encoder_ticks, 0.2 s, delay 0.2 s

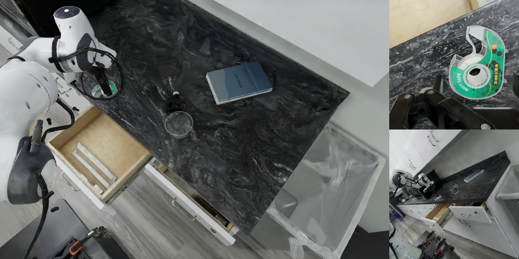R joints 25 48 17 -74 -14 120 64, 596 451 35, 1 0 -100, 36 93 0, 87. Camera 397 -214 843, 33 31 -89, 69 -73 0
2337,2591,2238,1207,1884,3413,2776,87

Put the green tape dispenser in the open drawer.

2338,2601,2241,1225,1888,3396,2761,87
